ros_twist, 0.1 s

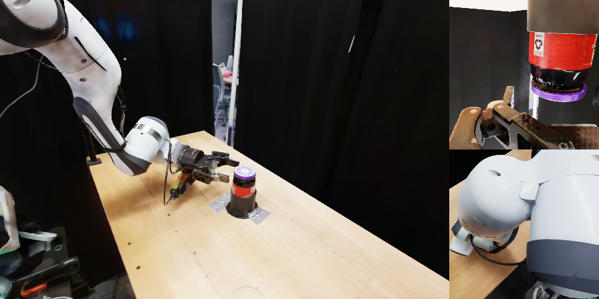R 641 127 130, 57 -82 -2, 82 57 -1, 84. Camera 307 -316 487, 49 74 -46, 84 -54 4

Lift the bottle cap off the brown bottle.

twist: {linear: {x: -0.001, y: 0.006, z: -0.003}, angular: {x: -0.03, y: 0.02, z: 0.00}}
gripper: {position: 0.084}
